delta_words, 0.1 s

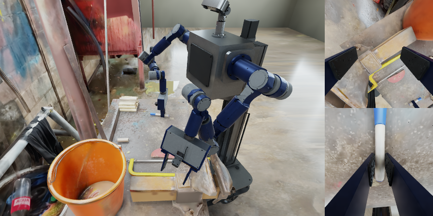R 3 805 1095, 0 100 -1, 18 1 98, 18. L 44 609 456, -25 96 -10, -84 -16 51, 86. Camera 820, 0 56 83, 100 0 0

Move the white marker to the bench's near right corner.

R left 2 up 29 near 14 ccw 5 close 17 L tipaway 0
